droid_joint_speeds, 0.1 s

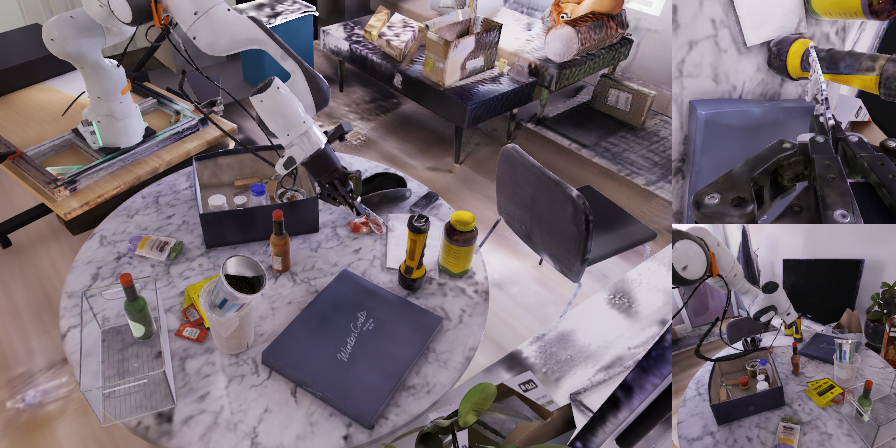R joints 5 47 7 -89 37 179 42, 838 107 196, 64 19 -74, 70 25 67, 6. Camera 1427 -648 972, -50 57 -65, 75 66 0

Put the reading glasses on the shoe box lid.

[0.00, 0.10, -0.16, 0.19, 0.00, -0.08, 0.13, 1.00]
